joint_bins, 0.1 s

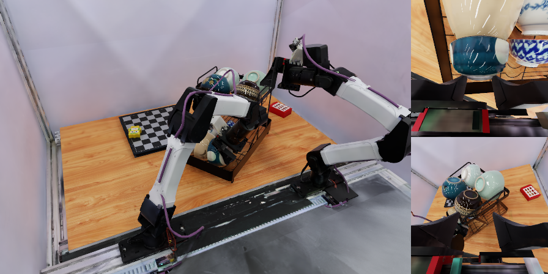R joints 15 39 53 -29 5 21, 259 -238 307, 95 17 -27, 7 -94 -34, 87. L joints -68 119 95 -66 -32 -108, 206 -49 70, 48 21 -85, 59 -79 14, 61. Camera -548 381 775, 74 -33 -58, -40 -92 0

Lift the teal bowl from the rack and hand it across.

116 132 137 121 111 127 142 128 127 127 129 128 128 129
